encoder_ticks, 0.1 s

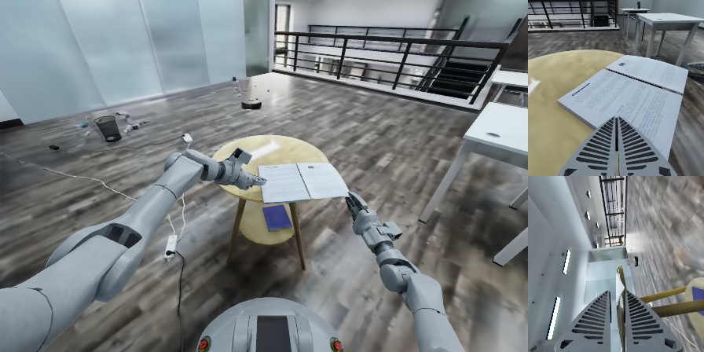R joints -66 0 30 -63 78 -34 25, 534 -320 10, 99 11 0, -1 10 -99, 23. L joints 36 18 24 -72 -3 36 -43, 585 29 48, 53 -61 -58, -76 -65 -1, 0. Base. Camera -112 26 584, 81 0 -59, 1 -100 0
1303,2053,2385,1334,2935,1659,2327,23,2460,2252,2319,1233,2011,2453,1558,0,0,0,2048

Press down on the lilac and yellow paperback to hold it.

1286,2057,2389,1312,2940,1652,2322,24,2466,2260,2314,1209,2010,2469,1554,0,0,0,2048
